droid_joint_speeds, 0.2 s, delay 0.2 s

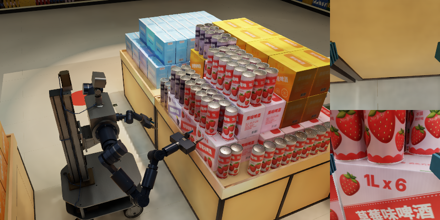R joints 126 -57 59 119 8 -46 -142, 622 -371 44, 95 32 0, 32 -95 -1, 89. L joints -78 -92 106 -102 21 44 -23, 582 406 -429, 76 -1 -65, 0 -100 1, 92. Torso joints 284. Base. Camera -65 -1676 1241, 28 78 -56, 94 -34 0

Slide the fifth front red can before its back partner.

done
